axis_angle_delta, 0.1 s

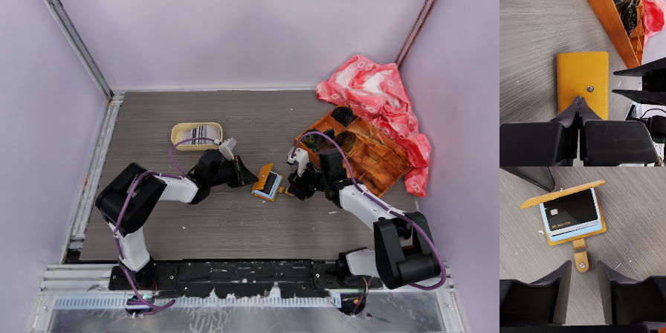R 277 -160 59, 43 65 -63, 81 -58 -5, 37. L 310 -32 55, 45 -79 -42, -29 -58 76, 0. Camera -158 -29 966, 49 1 -87, -1 -100 -2

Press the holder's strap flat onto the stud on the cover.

right position: -0.9 -0.2 0.8; rotation: 0.13 -0.37 0.92 8.0; gripper: 3.7
left position: 0.1 -0.9 -1.1; rotation: 0.32 0.10 0.94 2.1
